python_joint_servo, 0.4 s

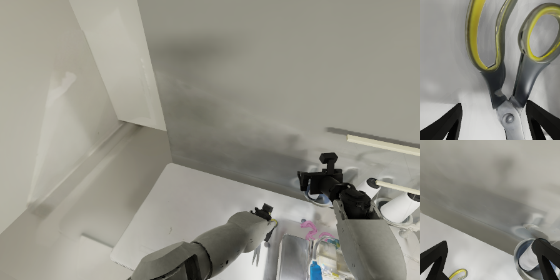R joints 6 -10 -5 108 -6 -42 9, 600 -295 352, 87 7 -50, 8 -100 0, 89. L joints 36 1 -78 -45 66 43 -22, 527 -134 20, 20 -12 -97, -54 -84 -1, 65. Torso joints -122. Base. Camera 155 60 975, 71 2 -71, 0 -100 -2
right.servo_j([0.112, -0.176, -0.092, 1.884, -0.107, -0.726, 0.151])
right.gripper.move(0.089)
left.servo_j([0.620, 0.021, -1.358, -0.782, 1.145, 0.747, -0.390])
left.gripper.move(0.065)
torso.move(-0.122)
base.move(0.000, 0.000, 0.000)

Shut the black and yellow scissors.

left.servo_j([0.657, -0.023, -1.432, -0.714, 1.203, 0.708, -0.362])
left.gripper.move(0.066)
